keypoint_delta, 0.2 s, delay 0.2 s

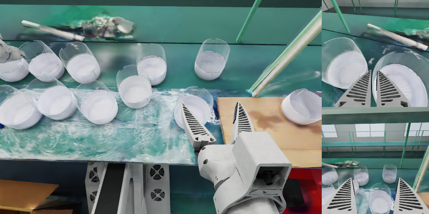R 114 333 173, -2 35 94, 100 2 1, 119. L -722 606 614, -32 73 61, 93 10 36, 13. Base. Camera 747, -1 89 46, 100 1 0

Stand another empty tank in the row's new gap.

R500500500500500500500500500 L499500499488498495512501504
